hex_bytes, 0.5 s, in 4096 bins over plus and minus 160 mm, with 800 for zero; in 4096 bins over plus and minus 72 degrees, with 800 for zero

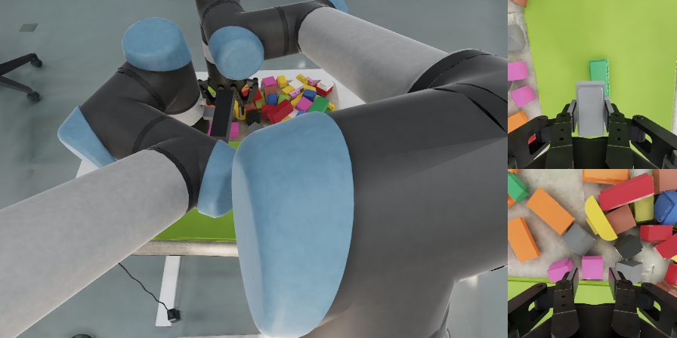R -72 549 551, -1 100 0, 100 1 2, 37. L -123 520 391, 2 99 14, -11 14 -98, 30. Camera 625, -3 82 57, 100 3 0

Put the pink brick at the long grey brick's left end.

7FB7FE7F980080080090F7C28529A07807FF7CEFFB
